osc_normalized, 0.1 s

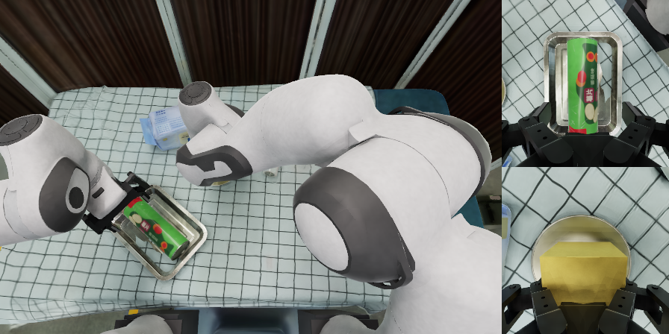R 491 99 45, -1 -1 -100, -82 -57 1, 60. L 295 274 171, -11 -14 -98, -77 64 0, 85. Camera 116 -16 845, 41 1 -91, 0 -100 -1

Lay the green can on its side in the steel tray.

[-0.002, -0.001, 0.000, 0.000, 0.000, 0.000, 0.52, 0.000, 0.000, 0.000, 0.000, 0.000, 0.000, -1.00]
